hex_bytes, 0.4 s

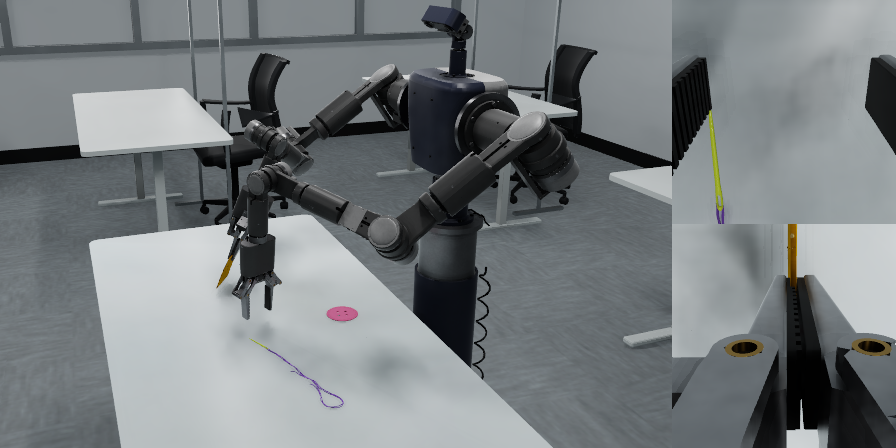R -281 758 1836, -40 92 5, -90 -40 18, 1. L -193 812 1602, -5 100 7, 73 -1 68, 60. Camera 864, 0 34 94, 100 0 0

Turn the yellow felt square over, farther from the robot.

84B7369B52F9A1C4F9FFF62765F8457F96FB7E0350
